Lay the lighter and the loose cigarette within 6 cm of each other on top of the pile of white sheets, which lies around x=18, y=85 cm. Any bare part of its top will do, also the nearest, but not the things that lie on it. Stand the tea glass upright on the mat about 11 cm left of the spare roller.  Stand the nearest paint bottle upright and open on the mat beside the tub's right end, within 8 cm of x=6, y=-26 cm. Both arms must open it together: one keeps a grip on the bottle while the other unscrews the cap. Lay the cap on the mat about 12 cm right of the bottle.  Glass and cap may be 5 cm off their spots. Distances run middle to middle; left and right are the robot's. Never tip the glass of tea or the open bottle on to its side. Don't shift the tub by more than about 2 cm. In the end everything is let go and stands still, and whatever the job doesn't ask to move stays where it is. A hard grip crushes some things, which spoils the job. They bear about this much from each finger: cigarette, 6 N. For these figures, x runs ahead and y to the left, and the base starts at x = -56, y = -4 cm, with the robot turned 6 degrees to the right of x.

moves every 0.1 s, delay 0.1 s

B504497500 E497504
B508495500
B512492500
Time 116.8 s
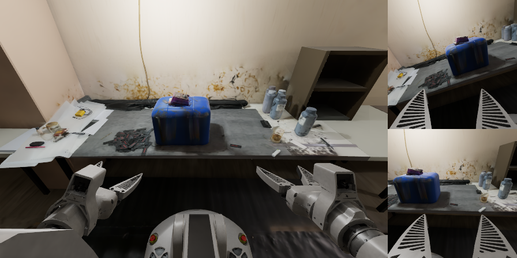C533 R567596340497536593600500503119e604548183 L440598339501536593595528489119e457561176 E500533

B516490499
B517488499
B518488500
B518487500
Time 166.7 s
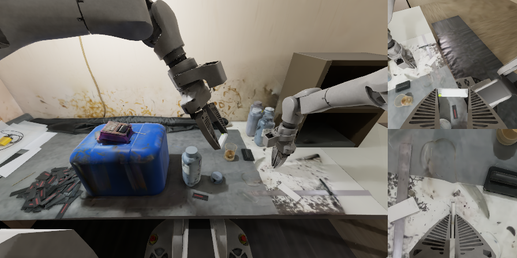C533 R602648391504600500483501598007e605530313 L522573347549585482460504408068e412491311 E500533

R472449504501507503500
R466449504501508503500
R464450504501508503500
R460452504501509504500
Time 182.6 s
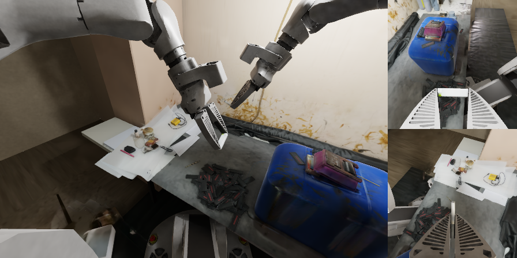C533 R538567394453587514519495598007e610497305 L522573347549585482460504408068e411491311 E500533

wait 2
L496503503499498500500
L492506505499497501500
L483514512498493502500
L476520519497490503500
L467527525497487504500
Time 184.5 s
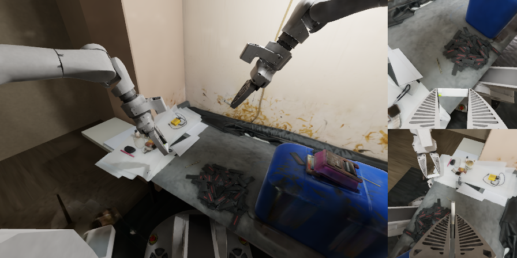C533 R538567394453587514519495598007e609496306 L466612383538592504526493404068e401504307 E500533

R491507501 L450530519500485505500e492518497
R480515502498500500500 L450533518500485505500e495520499
R471522502 L451538515499485505500
R462529503498501500500 L455540513499486505500
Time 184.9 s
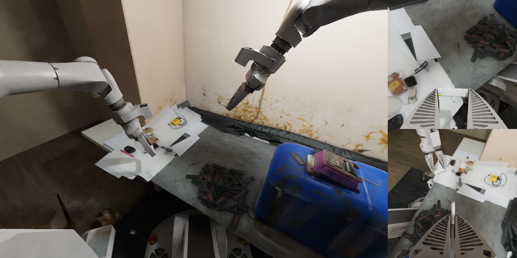C533 R531572395453587513519496598007e606497309 L446624392530595513546497411068e399510307 E500533

R457534503497502501500 L460540513499488505500
R454537502497503501500 L470539509498491504500
R453537502497503500500 L478537507499493502500
R453536501498503500500 L488532503499496501500e505522505
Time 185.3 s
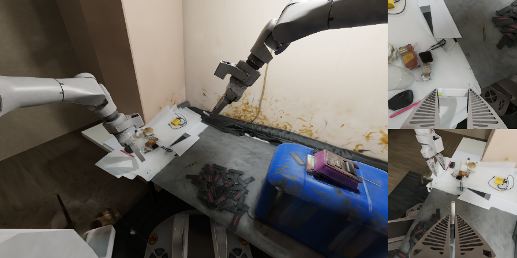C533 R512584398452587513524498597007e597503316 L432638397523596516558500419068e401516309 E500533

R452536501498504501500e474528518 L494528501
R452537499498505502500e474531516 L498523495498499500500
R455541498498506501500 L500515496
R453538498499506501500 L500507499
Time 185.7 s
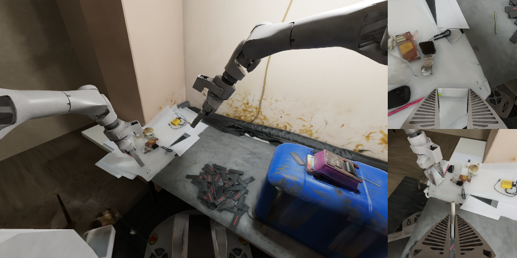C533 R495595400451586516530499595007e588511322 L430646398522596515560499420068e403521311 E500533

R451535498499506502500 L501504500
R451535496499507502500 L501502500500500500520
R451534496500508502500e469537505 L501501499500500500520
R450535495501509502500e468541503 L500495499500500500512
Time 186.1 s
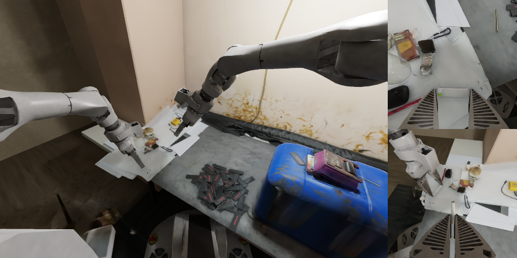C533 R472608402450583524541499591007e574523326 L430647398522596515560499420085e403522311 E500533

R453540493500509502500 L500489498
R452540492500509502500 L493474496
R451538494501509503500 L488462493
R453540493501508503500 L475457486
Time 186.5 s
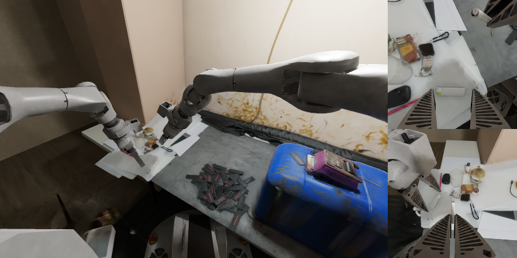C533 R455622402452581533554498584007e560537325 L430638396523596515559499420086e399518307 E500533

R456541494500507502500 L465456478
R464538494500505502500 L461464476
R472536495501504502500e466531480 L463472478
R484533497e475527482 L469482481e483497474
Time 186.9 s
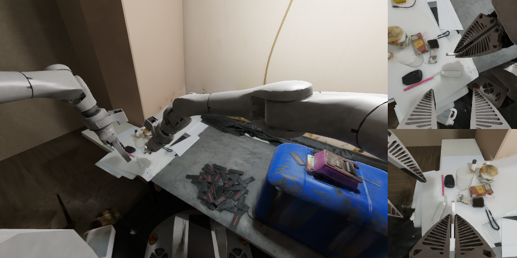C533 R441636402453579539561498579007e546548320 L417624387522596515560499420086e391511297 E500533

R490530494499502500500 L475486485e487499479
R494519496 L484495486
R496512498 L489497491
R499507499 L495497497
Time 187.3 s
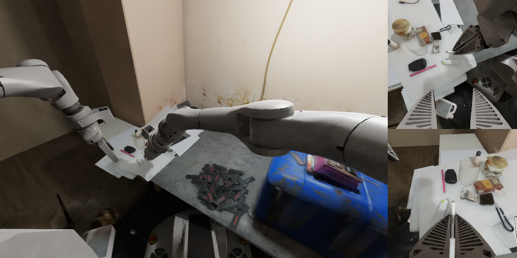C533 R438644400453579539563499578007e540554315 L410621383522596515560499420086e387510290 E500533

R500503500 L498499499
hold
hold
hold
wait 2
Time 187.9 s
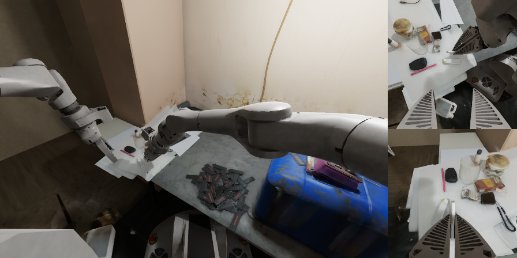C533 R438645400453579539563499578007e539555315 L409620382522596515560499420086e386510289 E500533

R500501500500500500510
R500501499500500500510
R500501499500500500506
hold
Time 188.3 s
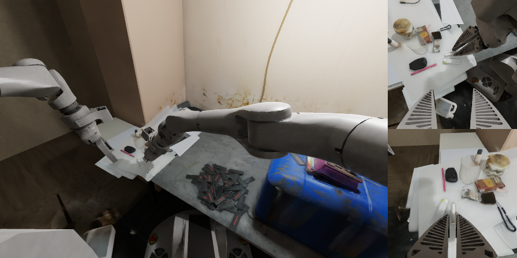C533 R438645400453579539562499578017e539555315 L409620382522596515560499420086e386510289 E500533

hold
hold
R502497500
R502493498
R505481495
